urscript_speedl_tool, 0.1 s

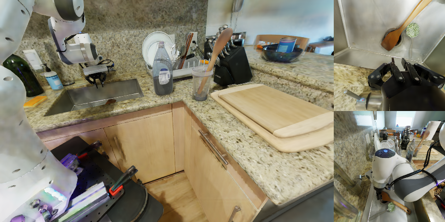R -515 363 933, -10 98 17, -87 0 -50, 33. Camera 516, -4 55 84, 100 7 0

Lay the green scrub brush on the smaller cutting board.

speedl(in_tool([0.017, 0.111, 0.076, -0.01, 0.07, -0.12]), a=5)
rq_move(141)
